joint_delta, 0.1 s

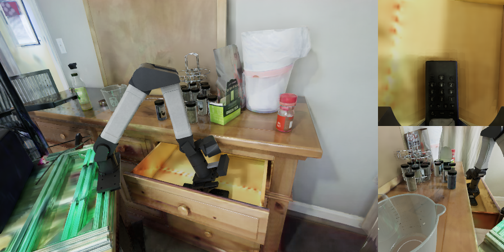R joints -13 130 48 14 9 22, 323 -85 -221, 31 -24 -92, -60 -80 0, 45. Camera 138 -588 360, 25 85 -46, 94 -33 -9

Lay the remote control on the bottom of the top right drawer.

R496512504514512508485
